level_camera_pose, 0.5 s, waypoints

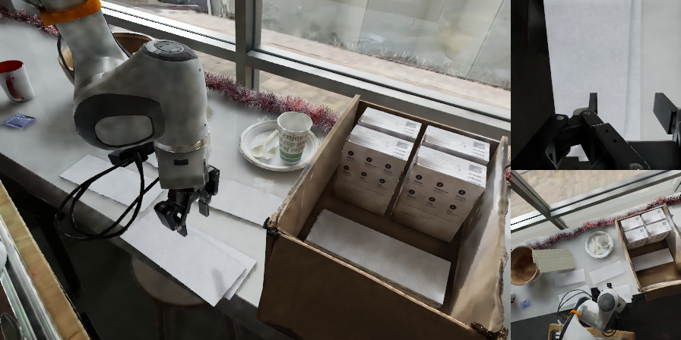R -108 530 428, -1 100 -1, 59 2 81, 58. Camera 603, 2 68 74, 100 -2 0
R473632357499600499559502581058

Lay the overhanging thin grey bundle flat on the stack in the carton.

R460639340475596509555506584058
